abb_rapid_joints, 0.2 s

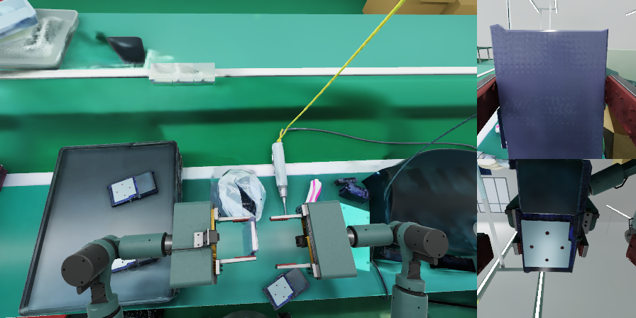R joints 139 -121 114 71 57 -99 -71, 442 -32 242, -3 100 8, -100 -3 -2, 85. L joints -110 -118 89 -98 -67 91 62, 448 35 275, 2 -100 10, -100 -2 3, 65. Camera 396 74 759, 42 -5 -91, -5 -100 4
T_ROB_R: MoveAbsJ [138.5,-120.9,113.6,70.7,57.5,-98.8,-70.9], vmax, fine, tool0;
T_ROB_R: g_MoveTo 85.3;
T_ROB_L: MoveAbsJ [-109.5,-117.8,88.6,-97.7,-67.1,91.4,62.5], vmax, fine, tool0;
T_ROB_L: g_MoveTo 64.6;

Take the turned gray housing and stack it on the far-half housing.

T_ROB_R: MoveAbsJ [139.6,-118.0,107.0,74.7,52.2,-104.5,-67.5], vmax, fine, tool0;
T_ROB_R: g_MoveTo 86.0;
T_ROB_L: MoveAbsJ [-114.3,-111.1,89.3,-102.3,-62.0,96.2,51.8], vmax, fine, tool0;
T_ROB_L: g_MoveTo 24.3;
